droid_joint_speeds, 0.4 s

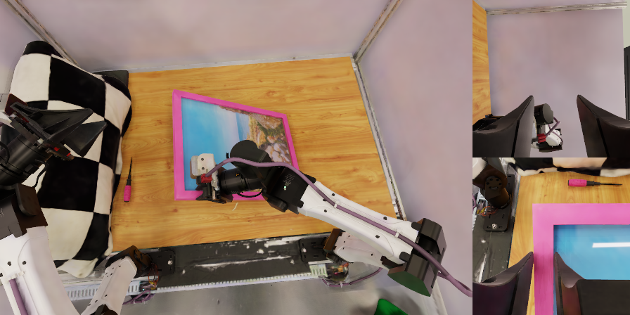R joints 53 82 64 -8 -37 -13, 172 83 239, -5 94 -34, 100 3 -7, 21. L joints 24 62 72 -12 66 -86, 291 248 447, 75 -67 -3, 0 -3 100, 44. Camera 59 -8 844, 32 -2 -95, -8 -100 -1

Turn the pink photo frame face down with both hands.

[-0.05, -0.15, -0.20, 0.27, 0.03, 0.20, 1.00, 0.00, 0.00, 0.00, 0.00, 0.00, 0.00, 0.50]
